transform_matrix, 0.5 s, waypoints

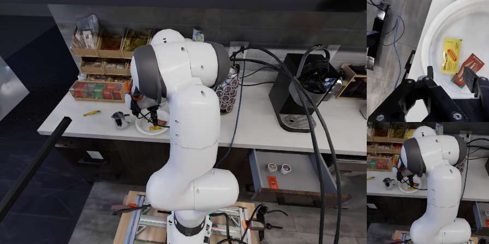R 468 246 91, 1 2 -100, 94 35 1, 49. Camera -204 2 852, 67 8 -74, 12 -99 0
matrix: -0.348 0.938 0.007 0.468 0.937 0.348 0.017 0.246 0.014 0.013 -1.000 0.091; gripper: 0.049

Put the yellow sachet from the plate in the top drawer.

matrix: -0.353 0.936 -0.001 0.485 0.936 0.353 -0.005 0.260 -0.004 -0.003 -1.000 0.013
